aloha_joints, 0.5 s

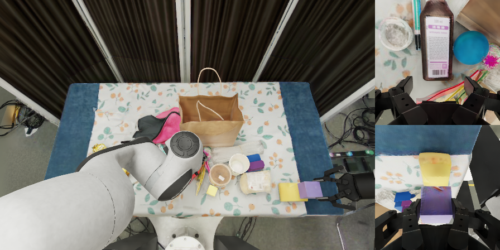R joints -9 14 -41 -135 33 104 -30, 293 -458 123, -4 68 -73, -100 -5 1, 45. L joints -14 6 -22 -149 4 155 -119, 351 -15 83, 0 -1 -100, 57 -82 1, 80. Camera 206 -37 874, 38 4 -92, 4 -100 -3
[-0.248, 0.102, -0.382, -2.607, 0.074, 2.707, -2.083, 0.94, -0.164, 0.244, -0.716, -2.360, 0.569, 1.810, -0.527, 0.53]

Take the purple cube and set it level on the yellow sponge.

[-0.264, 0.148, -0.359, -2.600, 0.133, 2.737, -2.146, 0.94, -0.177, 0.285, -0.706, -2.353, 0.599, 1.824, -0.562, 0.30]
